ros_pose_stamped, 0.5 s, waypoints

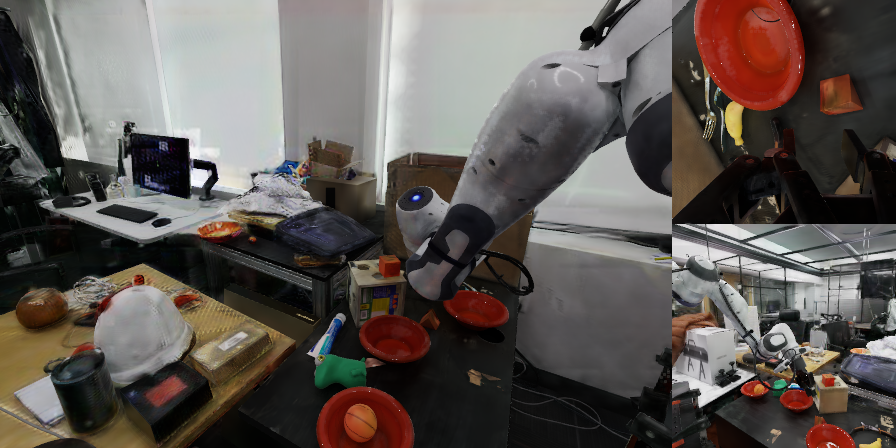R 635 -101 151, 10 -55 -83, 17 83 -53, 40. Camera 244 584 604, 71 -61 -35, -65 -76 1
pose: {position: {x: 0.6346, y: -0.1015, z: 0.1510}, orientation: {x: 0.066, y: 0.955, z: -0.281, w: 0.070}}
gripper: {position: 0.0400}

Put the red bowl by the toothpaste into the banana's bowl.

pose: {position: {x: 0.5658, y: -0.1316, z: 0.0739}, orientation: {x: -0.079, y: 0.871, z: -0.484, w: 0.042}}
gripper: {position: 0.0301}
